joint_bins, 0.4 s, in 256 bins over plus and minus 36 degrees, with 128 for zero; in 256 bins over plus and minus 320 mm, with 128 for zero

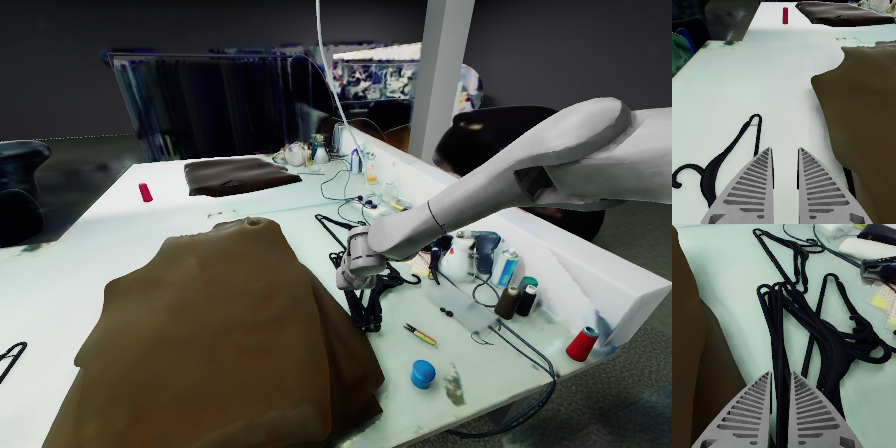R joints 29 -15 -135 -93 149 10 -43, 501 -26 70, 57 3 -82, 5 -100 0, 23. L joints 114 40 -67 -107 -42 61 -24, 198 724 166, 67 22 -71, 31 -95 0, 33. Base. Camera -120 23 649, 87 -1 -50, -1 -100 0

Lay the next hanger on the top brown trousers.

127 133 122 131 132 130 133 50 128 128 128 128 128 128 128 71 128 128 128
